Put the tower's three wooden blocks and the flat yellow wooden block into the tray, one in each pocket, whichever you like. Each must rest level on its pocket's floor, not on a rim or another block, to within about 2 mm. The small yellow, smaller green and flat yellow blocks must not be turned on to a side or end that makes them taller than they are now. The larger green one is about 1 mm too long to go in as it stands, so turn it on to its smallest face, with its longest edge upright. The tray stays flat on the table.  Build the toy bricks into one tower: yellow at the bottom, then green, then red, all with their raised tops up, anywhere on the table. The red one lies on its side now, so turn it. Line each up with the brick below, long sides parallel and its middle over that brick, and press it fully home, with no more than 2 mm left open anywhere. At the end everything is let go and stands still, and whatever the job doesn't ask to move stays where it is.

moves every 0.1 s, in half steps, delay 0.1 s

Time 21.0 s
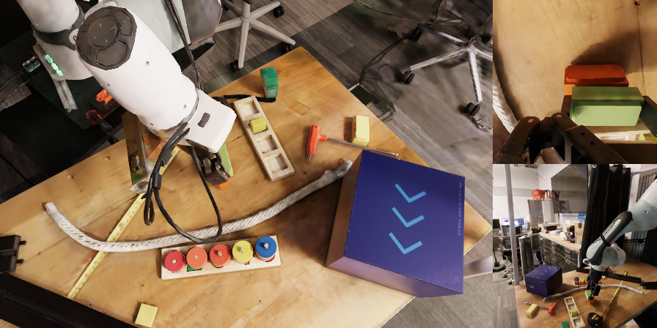C564 R486643320526596506473501596064e408507383

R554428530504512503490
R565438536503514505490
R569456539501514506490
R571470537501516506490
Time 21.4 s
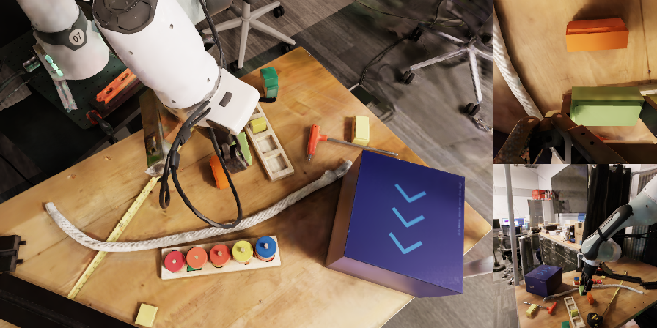C564 R495635322528596505477501597064e408506386

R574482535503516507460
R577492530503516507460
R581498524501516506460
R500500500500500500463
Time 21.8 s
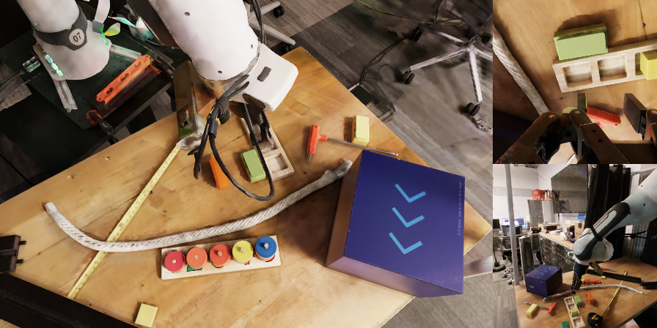C564 R507631329528596504484501599038e410506387

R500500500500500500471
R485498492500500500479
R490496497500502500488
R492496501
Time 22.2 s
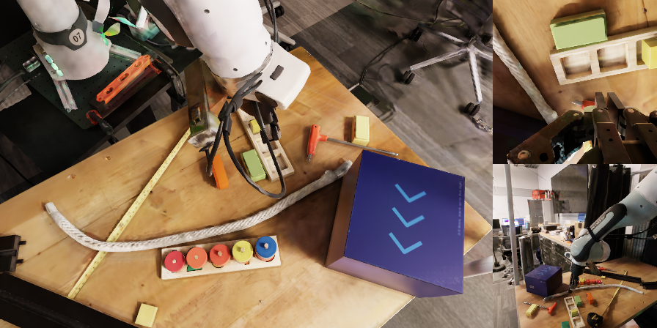C564 R512631330528596504486500599002e412507386

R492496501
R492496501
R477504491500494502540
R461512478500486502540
